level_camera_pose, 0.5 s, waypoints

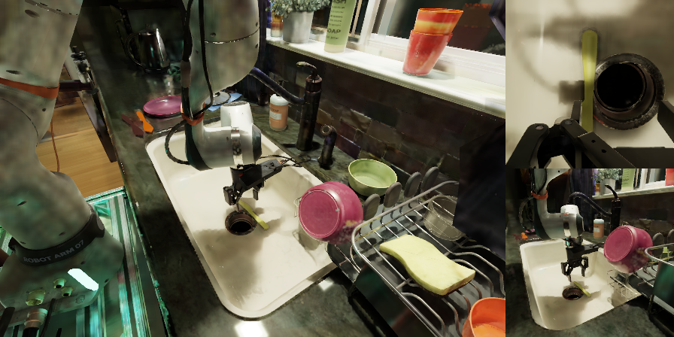R -20 594 554, 8 99 -8, -78 1 -62, 76. Camera 452, 0 62 78, 100 0 0
R495649388508599492422501438076

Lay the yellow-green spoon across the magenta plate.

R501663393507599490420500441076
